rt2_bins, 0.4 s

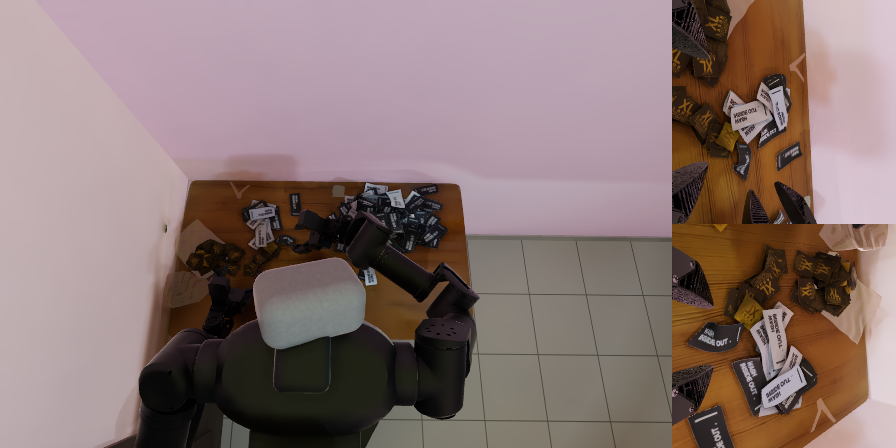R 382 89 67, 12 68 -72, 98 -18 0, 54. L 274 230 116, 82 -11 -57, -13 -99 1, 92. Camera 41 -44 1268, 31 0 -95, 1 -100 1

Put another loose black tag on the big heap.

0 130 142 92 128 128 128 104 128 128 128 128 128 128 0
